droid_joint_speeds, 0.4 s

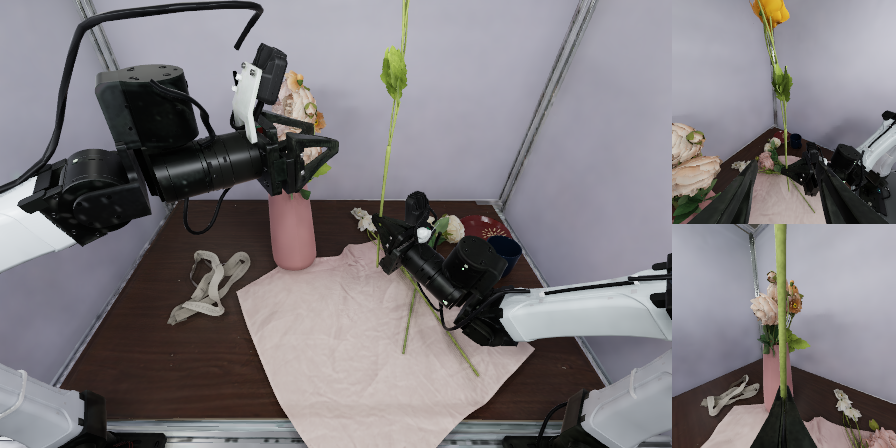R joints 51 85 37 61 11 -1, 300 -78 295, 75 63 22, 65 -76 -1, 1. L joints -60 80 93 -15 -4 0, 227 26 488, 55 -83 -3, -83 -55 -1, 58. Camera -157 0 667, 77 0 -64, 0 -100 1

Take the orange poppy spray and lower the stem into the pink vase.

[0.00, 0.02, 0.01, 0.00, 0.00, 0.00, 1.00, 0.00, 0.01, -0.01, 0.01, -0.02, 0.01, 0.38]
